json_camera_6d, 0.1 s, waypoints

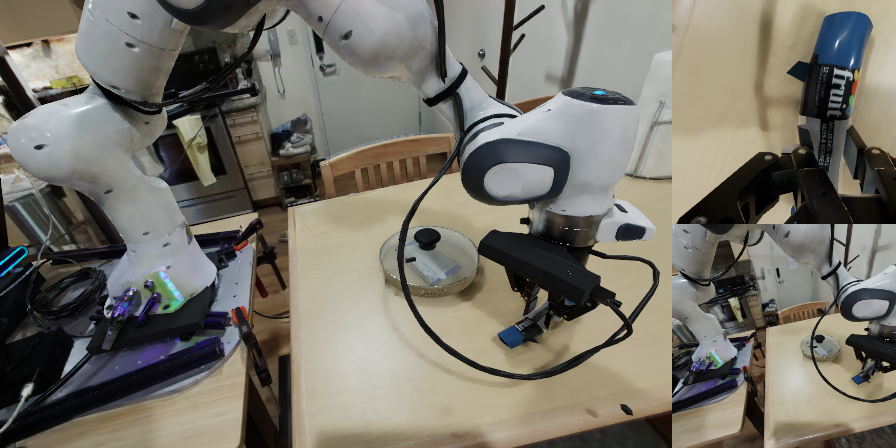R 332 149 535, 15 84 53, -55 -38 75, 28. Camera 494, -16 -83 -54
{"arm": {"position": [0.332, 0.149, 0.535], "rotation": [-0.824, 0.398, -0.404, -0.548, -0.376, 0.747], "gripper": 0.028}}

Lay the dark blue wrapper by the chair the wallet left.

{"arm": {"position": [0.341, 0.159, 0.544], "rotation": [-0.819, 0.413, -0.398, -0.551, -0.378, 0.744], "gripper": 0.000}}
